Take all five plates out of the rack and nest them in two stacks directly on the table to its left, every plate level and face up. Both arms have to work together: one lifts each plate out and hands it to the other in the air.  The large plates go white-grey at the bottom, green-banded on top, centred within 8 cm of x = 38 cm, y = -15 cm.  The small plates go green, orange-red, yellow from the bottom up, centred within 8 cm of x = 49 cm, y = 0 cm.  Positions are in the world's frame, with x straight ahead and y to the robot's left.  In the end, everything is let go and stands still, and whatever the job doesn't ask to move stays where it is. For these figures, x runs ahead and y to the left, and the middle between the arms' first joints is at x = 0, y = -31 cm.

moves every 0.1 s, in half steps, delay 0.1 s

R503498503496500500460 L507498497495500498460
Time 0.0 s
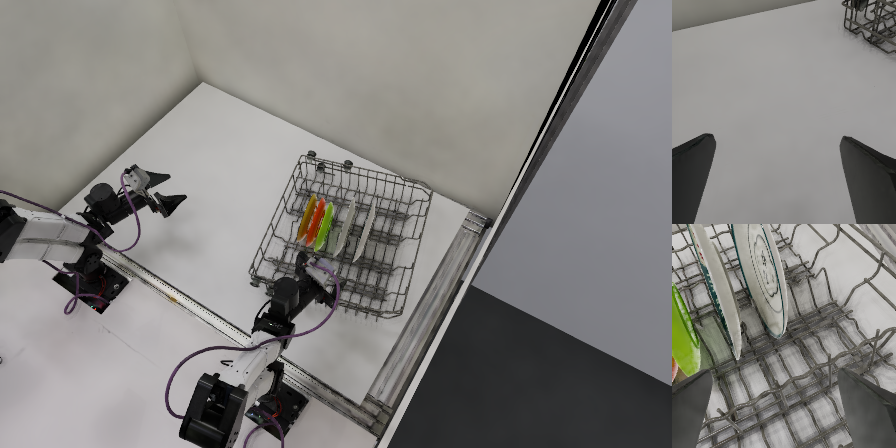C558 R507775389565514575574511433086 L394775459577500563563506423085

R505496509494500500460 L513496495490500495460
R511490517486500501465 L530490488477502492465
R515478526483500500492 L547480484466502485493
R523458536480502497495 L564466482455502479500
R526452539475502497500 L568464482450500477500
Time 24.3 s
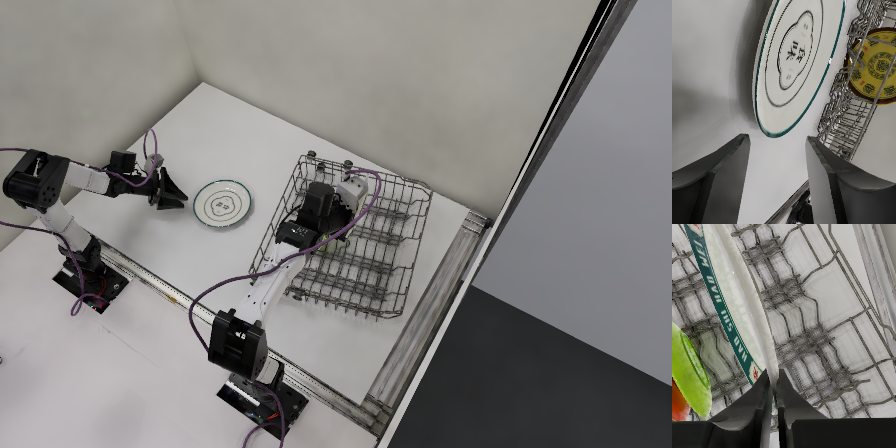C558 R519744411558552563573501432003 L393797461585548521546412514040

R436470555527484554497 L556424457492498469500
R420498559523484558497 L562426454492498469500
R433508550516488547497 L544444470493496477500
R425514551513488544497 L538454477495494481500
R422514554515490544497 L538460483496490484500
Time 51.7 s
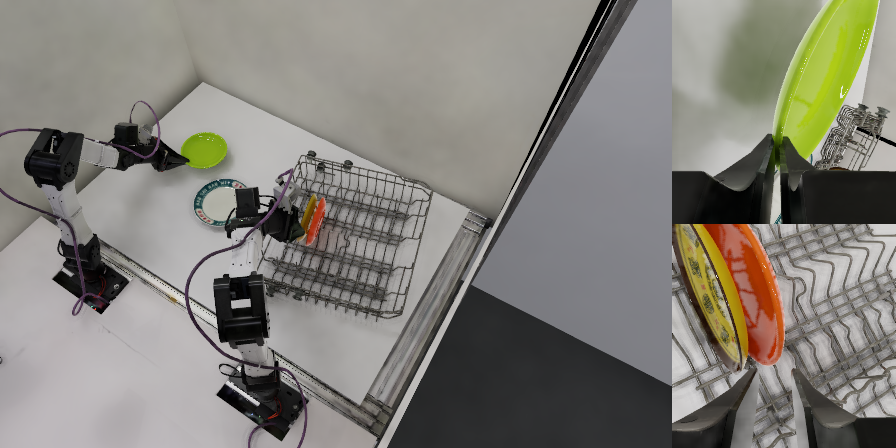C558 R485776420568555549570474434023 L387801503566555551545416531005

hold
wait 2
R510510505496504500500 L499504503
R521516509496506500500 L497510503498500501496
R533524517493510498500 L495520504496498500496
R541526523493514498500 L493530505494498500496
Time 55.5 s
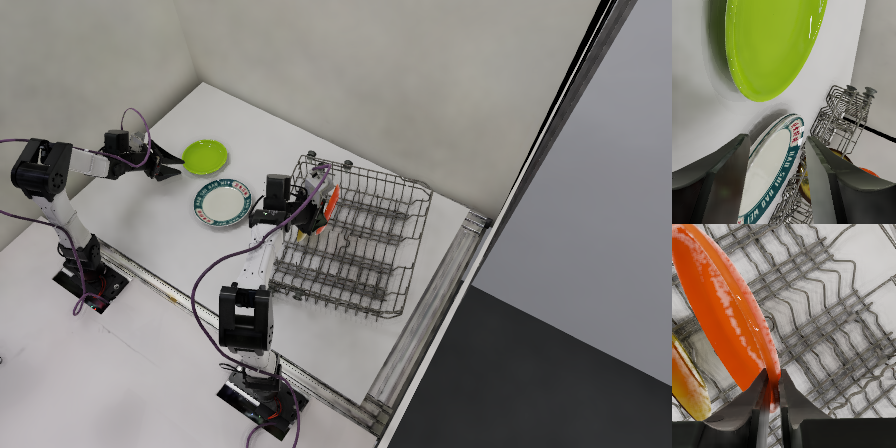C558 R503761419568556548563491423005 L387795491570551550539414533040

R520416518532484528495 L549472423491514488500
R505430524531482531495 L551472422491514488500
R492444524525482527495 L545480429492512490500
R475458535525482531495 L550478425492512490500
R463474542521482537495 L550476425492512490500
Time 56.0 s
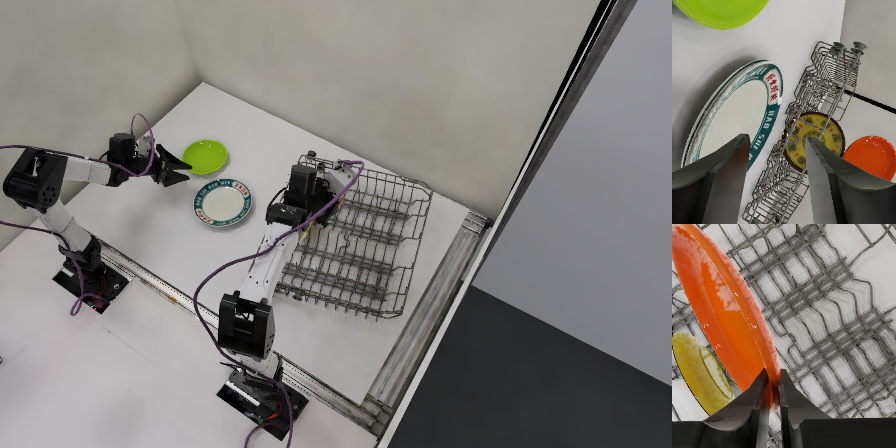C558 R508751421556558559566512426005 L397788480577547543535412532040

R462484541518484536495 L543480434495510491500
R452500547515486539495 L548476436495508491500
R438514550512488542495 L551478437496506491500
R443512546513492538495 L543484445495504493500
R435516549511494539495 L544484447497504493500
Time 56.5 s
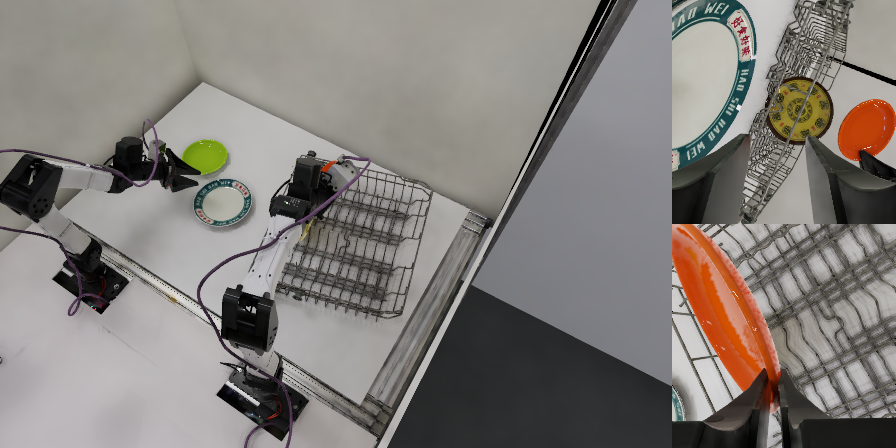C558 R501752429539565565567529431005 L408781469584541534532410530040

R423516549511492539495 L543482455498502494500
R415514552511490539495 L545484455498502494500
R411520552509492539495 L548484453498502494500
R412524549507494540495 L550482459500502494500
R412526549507494540495 L550480463502500493500
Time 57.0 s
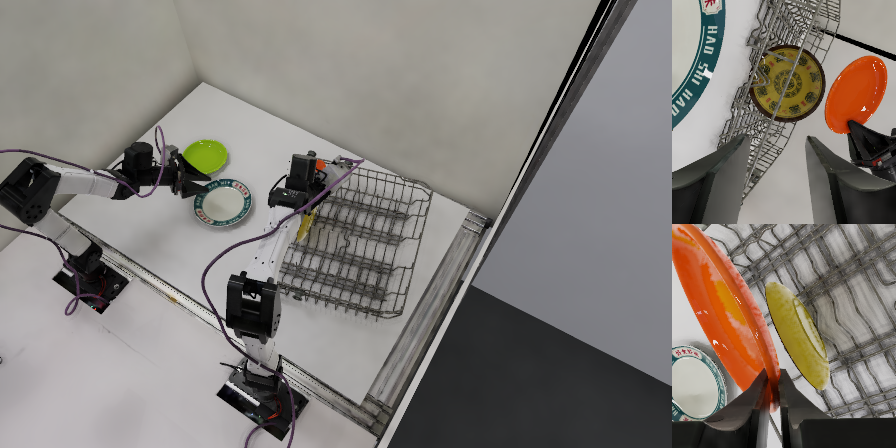C558 R489760435523572566561542433005 L418777460588538529529409531040

R413526547507494540495 L556476467503502492500
R419524545509496539495 L555476476503500492500
R428518541510496537495 L554476483503500492500
R438510539512496532495 L546482491502498495500
R449508535513496527495 L540490493503498497500
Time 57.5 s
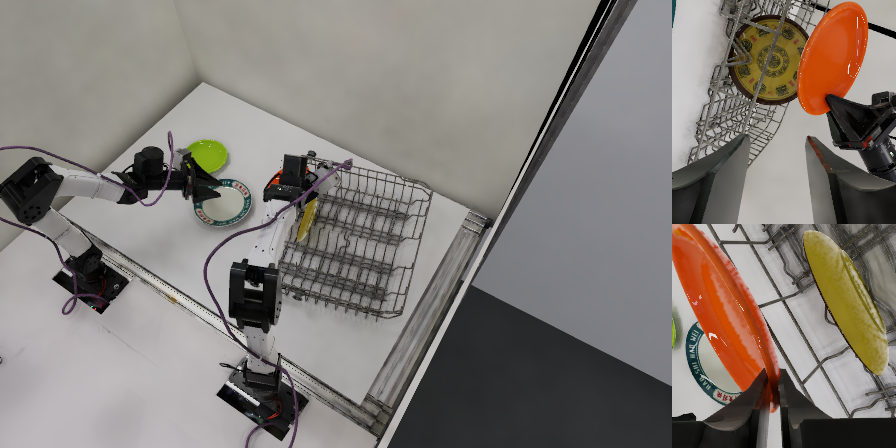C558 R477767440508576564552552432005 L428773454591533524526408529040

R458508529511496523495 L535494495
R463508525511496522495 L533498496503498497500
R467510519510496520495 L528500495
R468512517507496519495 L525498497
R469516514507494517495 L525496497503498497500
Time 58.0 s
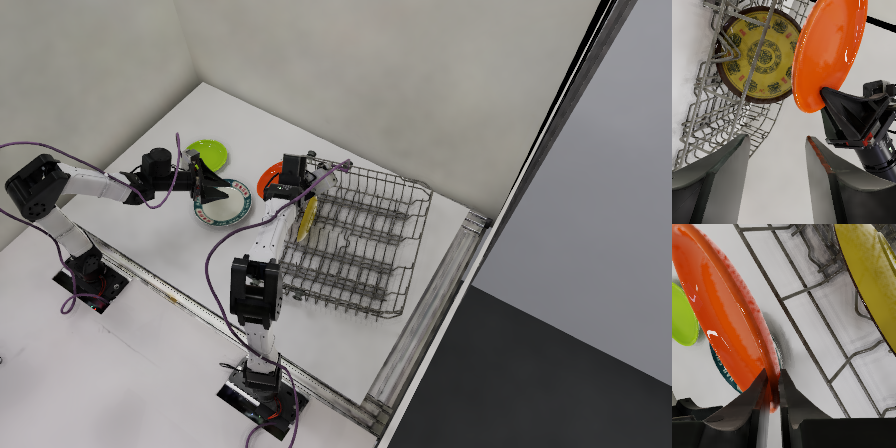C558 R473768444501575567546559433005 L433772452592532523525408529040

R471518513507494517495 L525494497
R470518512507494517495 L523496499
R474516510505494513495 L516500498
R480510508506496510495 L513500499
R481506507505496509495 L509502501
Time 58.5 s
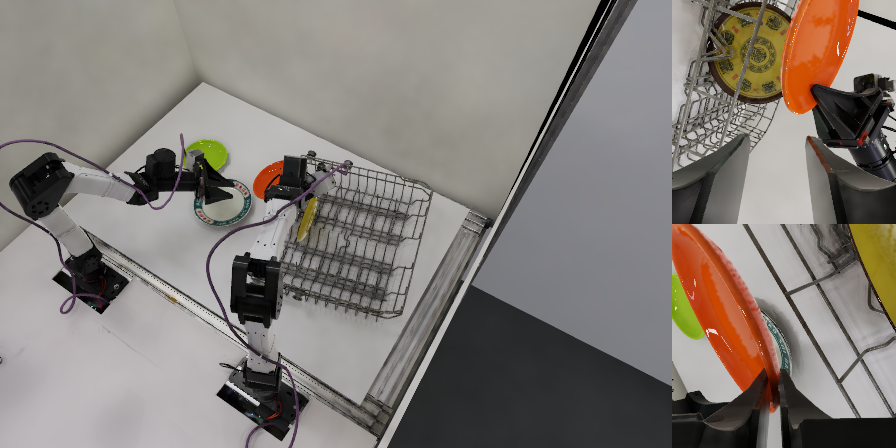C558 R471770445497574567543561434005 L435771452592531523524407528040

R483506507507496506495 L507502502
R483506507505496507495 L506502500
R483506507505496507495 L506502500
R484504504504496505495 L504502500
R489500504503496503495 L503502501
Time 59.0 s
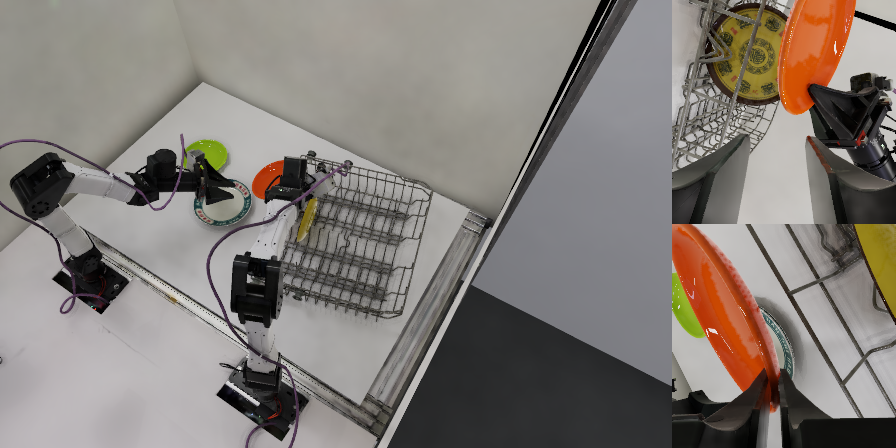C558 R470771445495574568542563435005 L436771451592530524524407528040

R493498503
R496496501
hold
hold
hold
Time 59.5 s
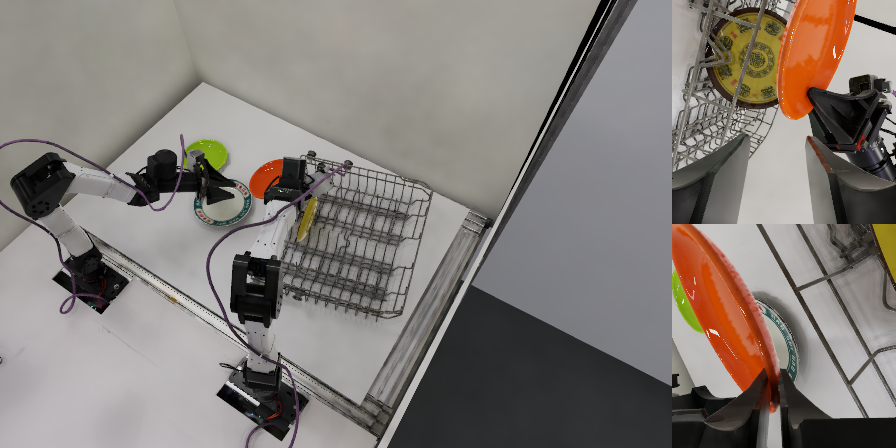C558 R469771446493573568543564436005 L436771452592530525523407528040

hold
L514506503500502500500
L529508508498504501500
L547514512498506501500
L556516512496506501500
L556516511498508501500
L555516509498506501500
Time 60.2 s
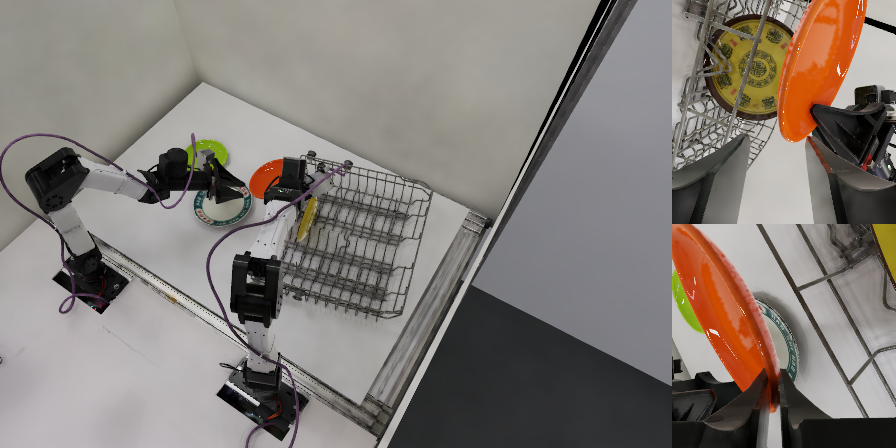C558 R469771446493573568543564436005 L445775454592532522525407528040

L542512507
L530508505498504501500
L513502501498502501460
L505498502500502500460
L500500500498502501473
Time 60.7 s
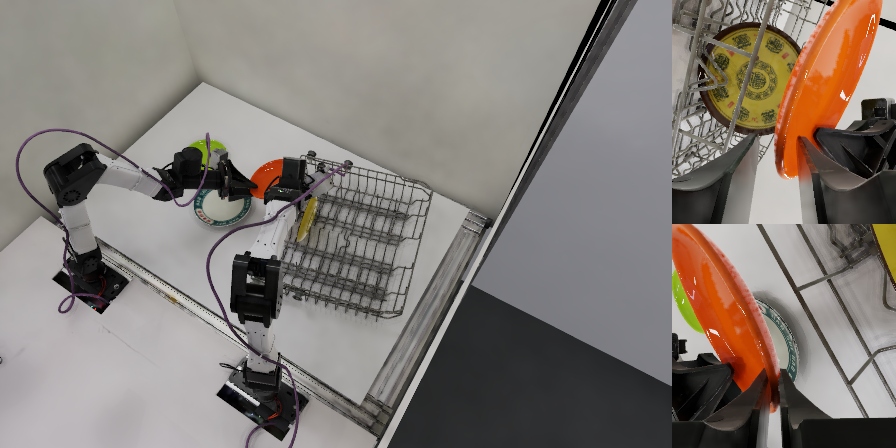C558 R469771446493573568543564436005 L451776455593532520526407527006

L499502498498502501495
L499502498498500501495
L499502498498500501495
R499500498500500500519
R499500498500500500519
R499500498500500500517
hold
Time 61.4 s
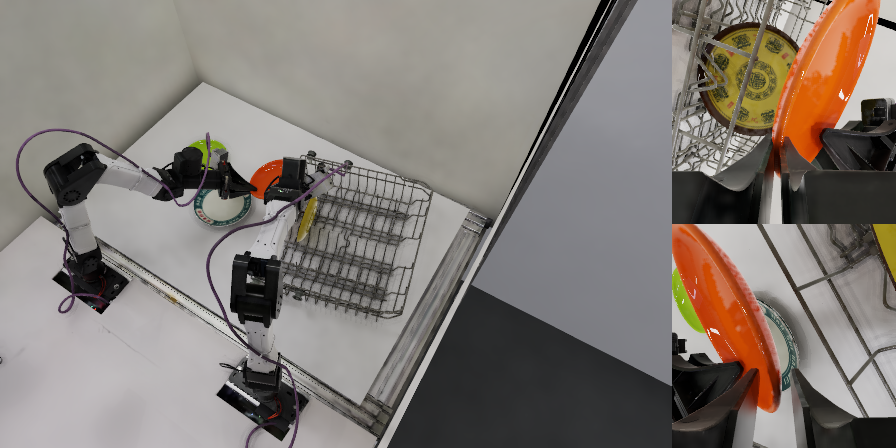C558 R469771446493573568543564436023 L451776455592532520526408528006

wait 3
R501490491503500501500
R502482482504502500500
R503470469503502492500 L493500509
R507454463507502484500 L486500520501498502495
R509460469502502473500 L467506541502496506495
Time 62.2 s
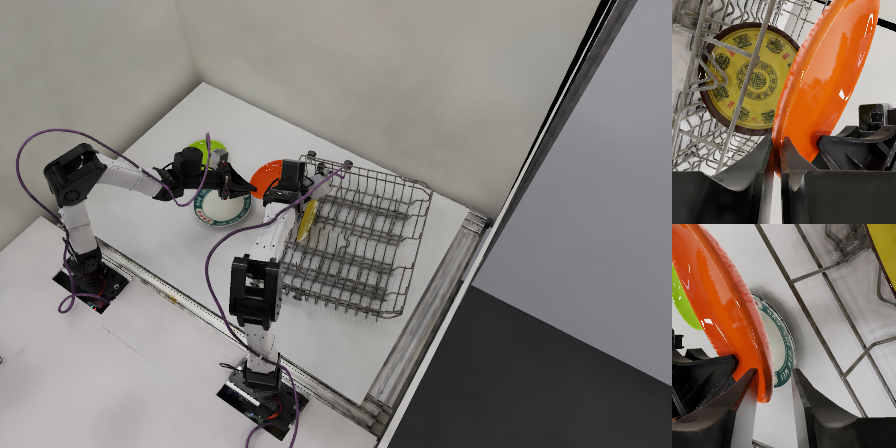C558 R468768443494572569543564437023 L451777455592533520526408528006

R511480474494500462500 L450510558501494508495
R514504480488500464500 L448508559503494507495
R519518482485500461500 L439508558505494509495
R526512485487502460500 L435508547508498510495
R527506487488502458500 L431508544508498510495
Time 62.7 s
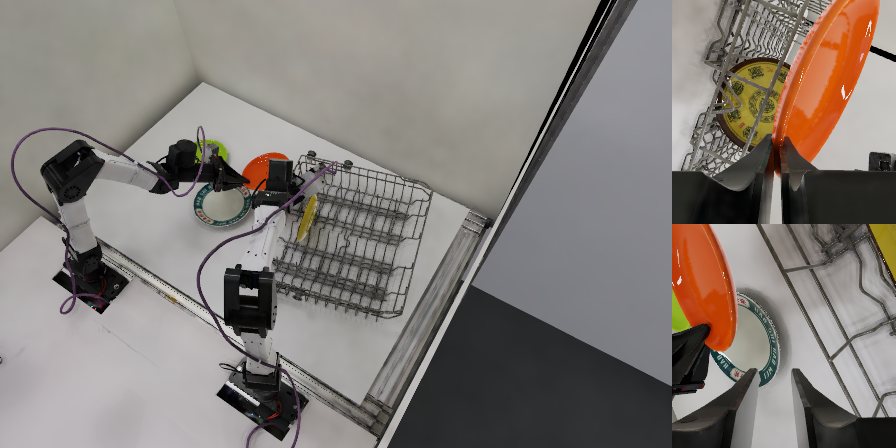C558 R468767438506575566554553435023 L443780466589538525530410532006

R526506485490500457508 L421508546508496510495
R528504485489500455508 L415510546509496512495
R531504486490500457506 L418512536509498512495
R531506479489502455500 L418516536509498512495
R532510477486502454500 L415520535507498512495
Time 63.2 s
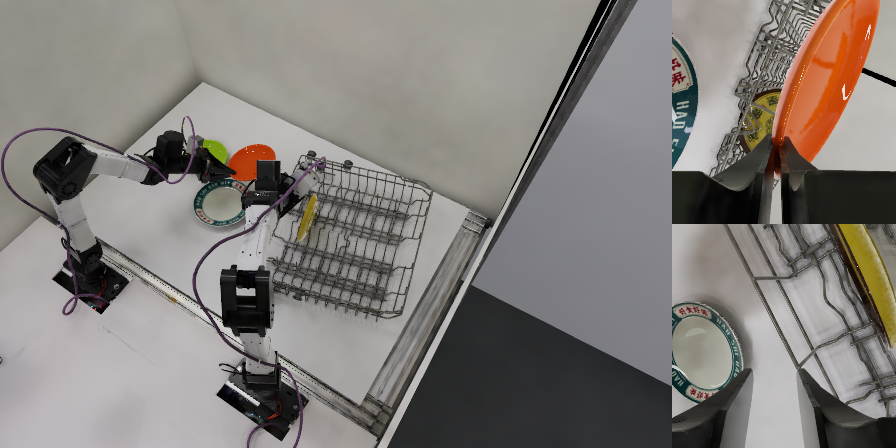C558 R469769436521576562565537433030 L429784478584543533533411532006

R530512473486502454500 L418520532507498512495
R533518468484502455500 L416520533508498514495
R534522465484504453500 L415520531508498514495
R534516467484504455500 L420518527508500514495
R533508470486504454500 L417520530508500514495
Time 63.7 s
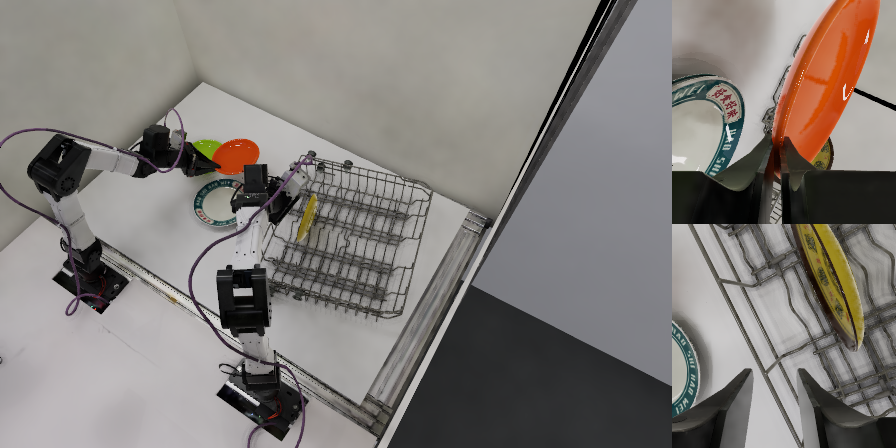C558 R471773432537574556572516432030 L415789488578549539538414533006

R534506472488502453500 L417520530508500514495
R536506471489504455500 L424518530508500514495
R537506473488504453500 L423520534508498514495
R534500478491504454500 L428520535508500514495
R534496482494504457500 L434520534507500512495
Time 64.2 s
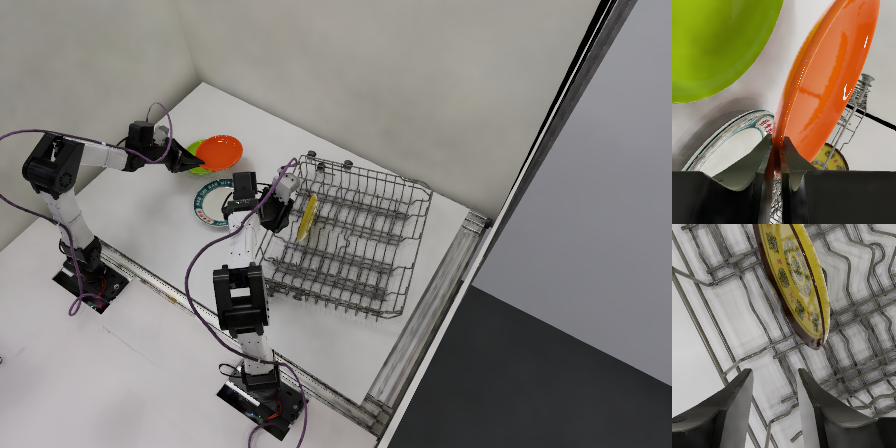C558 R473776428551568552574494433030 L400793495570555545544416533006

R531496486494504464500 L449516529506502510495
R530496488496504467500 L459516520505502509495
R529494491497504471500 L465514516505504507495
R525498492496504474500 L467512515505504507495
R522498491495504476500 L468510517504502505495
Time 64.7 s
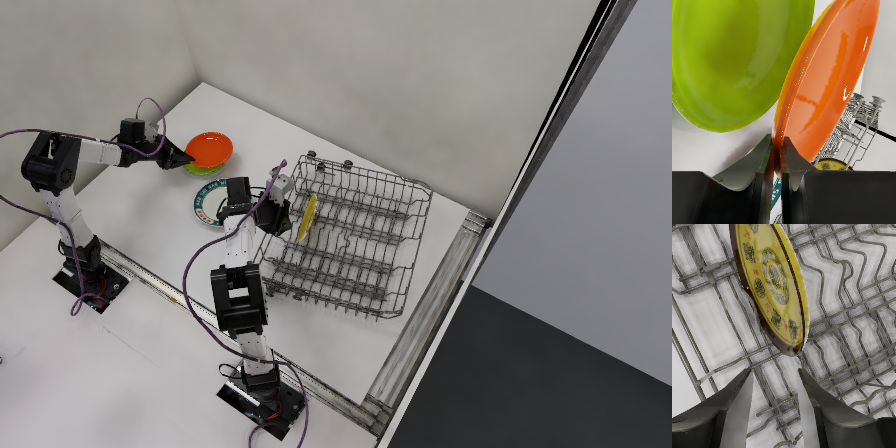C558 R475777426560562550573482434030 L393796501566557548547418532006

R521496494496504478500 L473508513502502506495
R521500494495504481500 L478506509
R520504492495504481500 L478506509
R519506493495504481500 L476506509501502504495
R518508491493504481500 L476508509
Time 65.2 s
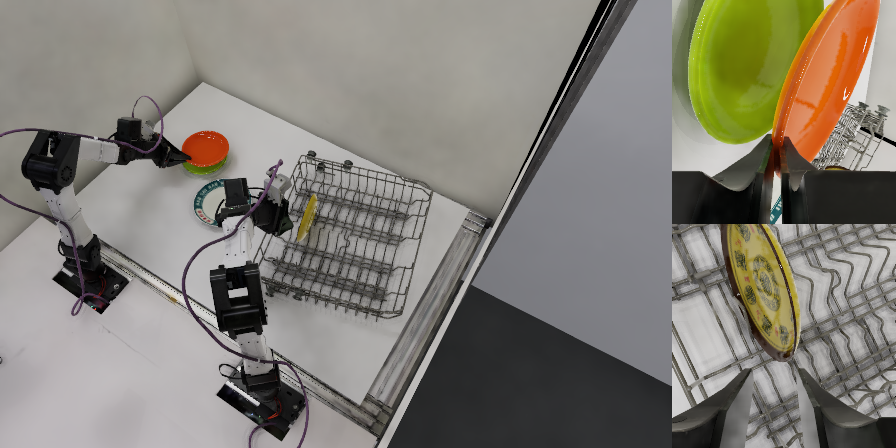C558 R476776426564558550572478434030 L389797503564558550549419532006

R517506493493504483500 L481506505
R517506493494504485500 L486504503
R515506494495506487500 L490502502
R515508494496504489500 L492500501
R511510496495504491500 L492500501
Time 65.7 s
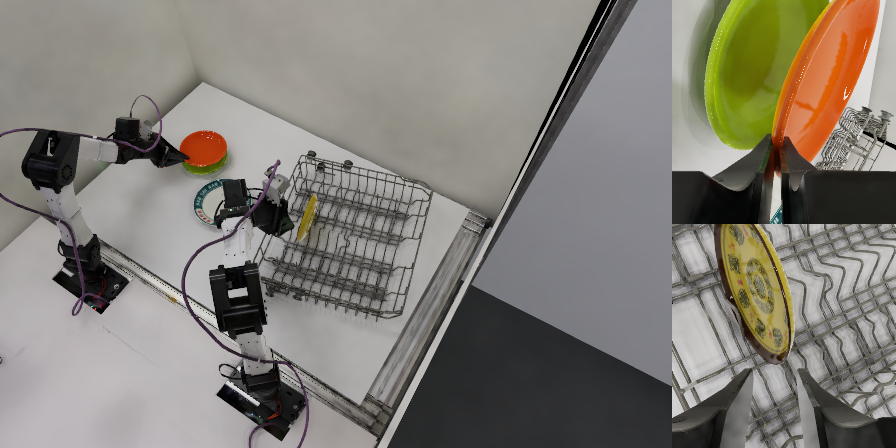C558 R477776425567556550571474434030 L388798504563559550550419532006

R509510496495502493500 L494500500
R506508498 L497500497
R502504499 L500500496
L503500497
hold
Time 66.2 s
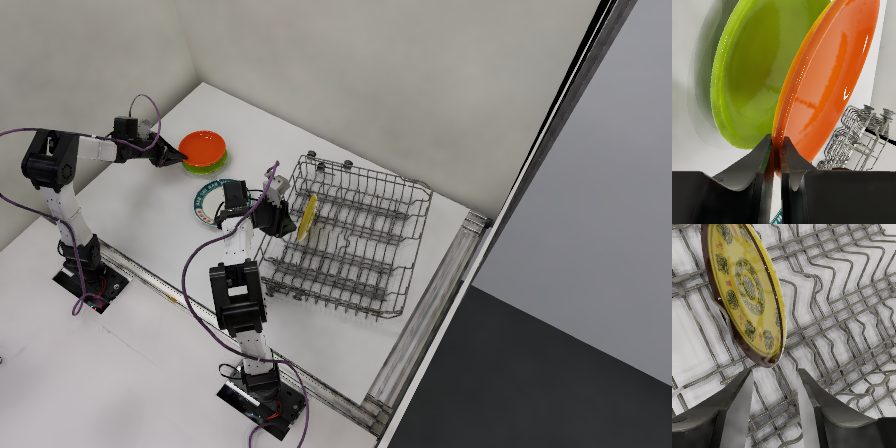C558 R478777425569554548569470434030 L387798504564559549550419531006

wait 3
R508506505498504501500 L501506504
R519512510496506501500 L502514506498500501495
R531520518496510500500 L504524509496500501495
R544520524496514501500 L504530511494500502495
R548510529501514502500 L504530509494500502495
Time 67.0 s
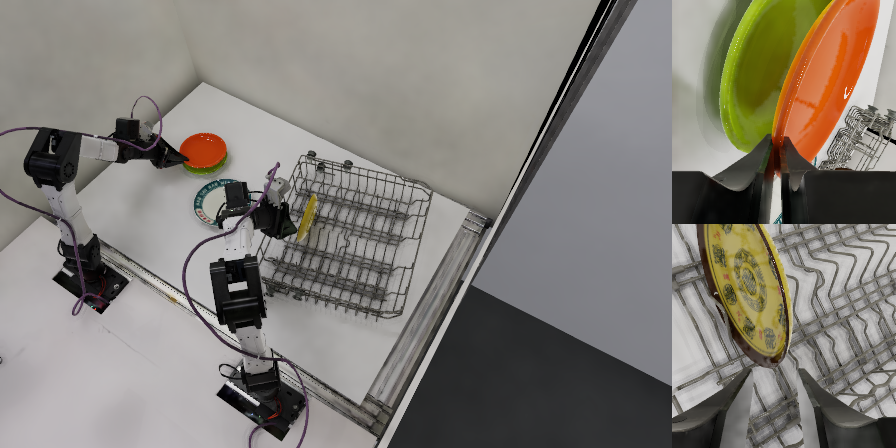C558 R480783425570556543568466435030 L387801504564561547551421534006

R549502532503514501500 L505528507494500502495
R534494527504510500500 L504520505
R525490527505508502500 L503512503
R517486521507506502489 L503506501
R512480519507504502489 L503504501
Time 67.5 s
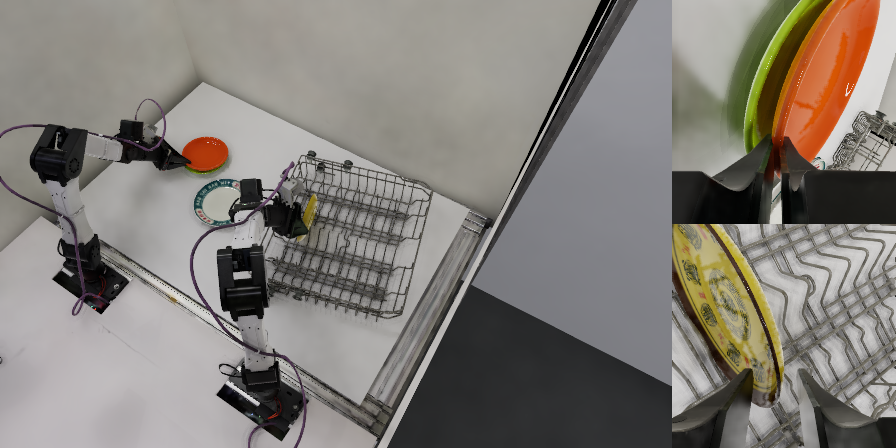C558 R486786427573557537563464431028 L387805505564562545551422536006

R510478515507504502491 L503504501
R508478514507502502500 L503504501
R510480513507504502500 L501504502
R509480512507504502500 L501504502
R501480513507500502489 L498504501
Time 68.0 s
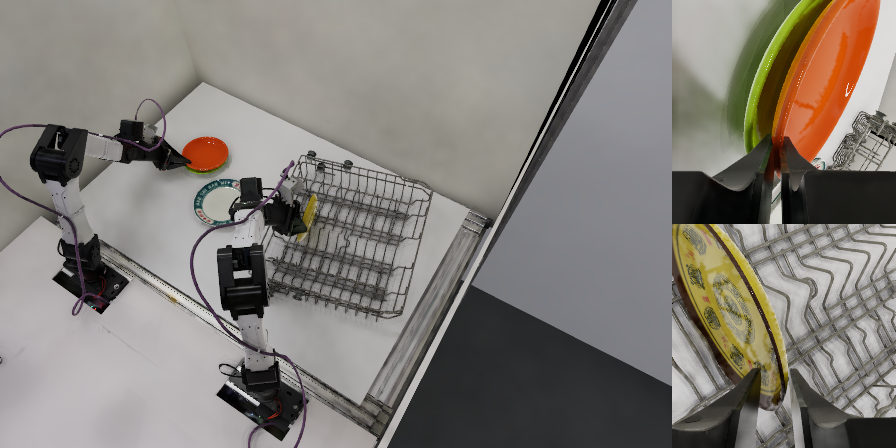C558 R486785429573557538563465431020 L387805505564562545551422536006

R490486508504498500489
R488494502501498502483 L498504501499498503514
R492494501501498502490 L498504501499498503509
R494496500501498502495 L498502501499498503508
R494496500 L496502501
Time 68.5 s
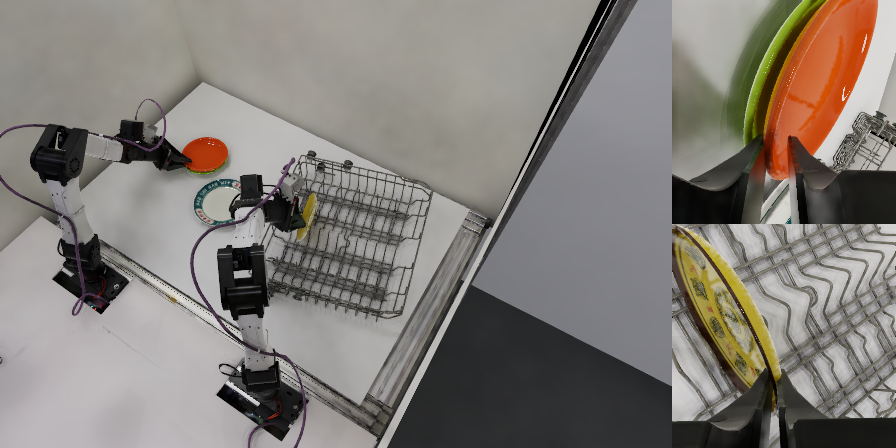C558 R487784430573556539563466430003 L387806505564562545551422536015

R494498500
R494498500
R493490498 L494496496
R495482498505498502497 L491492493500498500500
R498458490511500502497 L481480484502496499500
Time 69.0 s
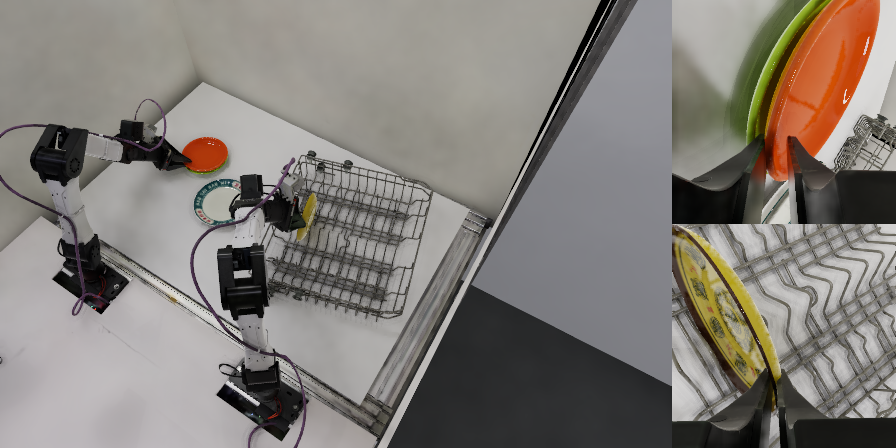C558 R487784430573556539563466430003 L387806506563563546551422536015

R502436484518500502497 L470468473504494499500
R509408475525502503497 L477456457505496496500
R515392468529504504497 L487448449503498492500
R518404465527504504497 L501452452503500490500
R519438471521502515497 L522454442499506487526
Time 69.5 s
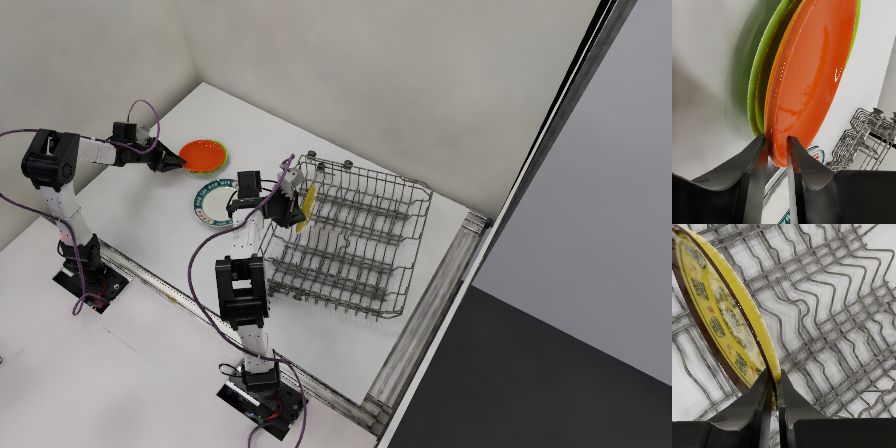C558 R487769428573551546563477426003 L384800501562561549550421535015

R518474476516500524497 L539454429496510484526
R514498482509498529497 L544458431495510483519
R501502491511494534497 L556454424495514481500
R486496501513490540497 L559452421494514479500
R481492505517490538497 L551458428495512481500
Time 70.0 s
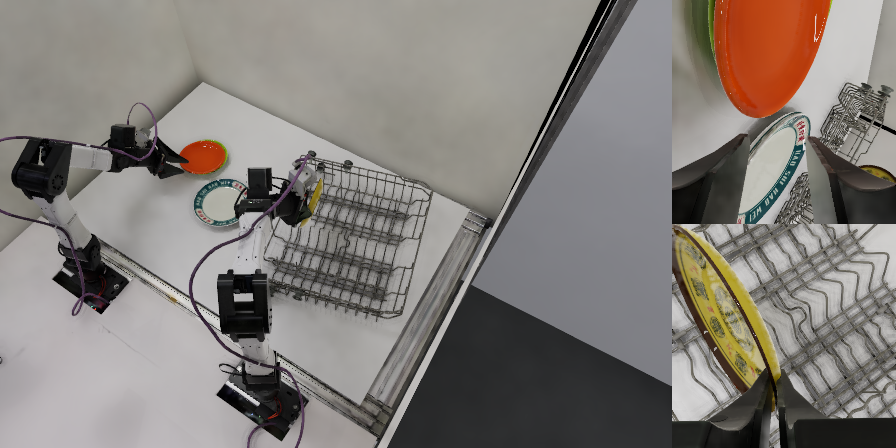C558 R491766426566557548564490424003 L390794491568558546547418534040

R473482513520490541497 L555454427496512478500
R468470523524490544497 L557450426496512478500
R469464525524492540497 L551456433496512480500
R465462531526492544497 L556454429496514480500
R458468536526492544497 L557452431496512478500
